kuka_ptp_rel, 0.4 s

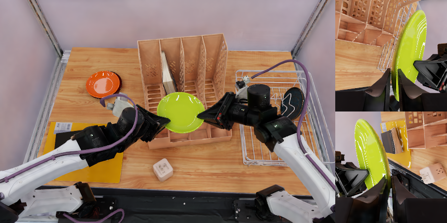R joints 23 59 50 -21 -31 64, 240 -86 255, 50 75 -43, -9 -45 -89, 6. L joints -57 59 54 -26 -22 -89, 214 36 260, 74 -46 -49, 29 -45 85, 6. Camera -172 8 961, 52 2 -86, 2 -100 -1

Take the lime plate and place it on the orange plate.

R: PTP_REL {A1 -0.08, A2 0.19, A3 0.20, A4 -0.14, A5 -0.19, A6 -0.14}
R: GRIP(0.0)
L: PTP_REL {A1 0.07, A2 0.00, A3 -0.10, A4 0.19, A5 0.10, A6 0.04}
L: GRIP(0.0)
